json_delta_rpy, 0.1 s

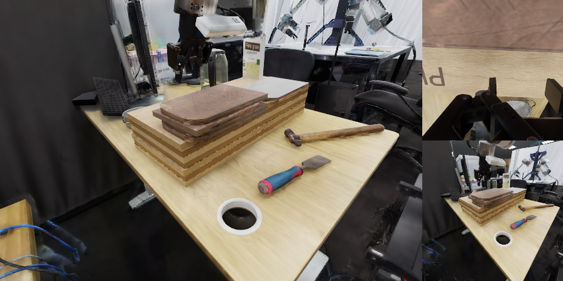R 685 208 223, 33 7 -94, -16 99 1, 61. Camera 164 513 357, 70 -51 -50, -61 -79 -4

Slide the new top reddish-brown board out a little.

{"arm": {"position": {"x": -0.3, "y": -0.1, "z": -3.3}, "rotation": {"roll": 0.0, "pitch": 0.2, "yaw": 0.0}, "grip": 0.68}}
